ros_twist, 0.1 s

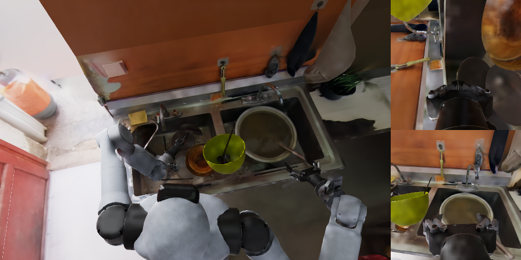R 297 -462 416, 77 28 -58, 35 -94 2, 90. L 522 23 158, 83 -52 -18, -15 10 -98, 3. Camera -19 -43 1409, 41 2 -91, 3 -100 -1

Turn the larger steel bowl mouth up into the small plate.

right_twist: {linear: {x: 0.000, y: 0.000, z: 0.000}, angular: {x: 0.00, y: 0.00, z: 0.00}}
right_gripper: {position: 0.090}
left_twist: {linear: {x: 0.009, y: -0.011, z: 0.049}, angular: {x: -0.03, y: -0.06, z: 0.04}}
left_gripper: {position: 0.000}
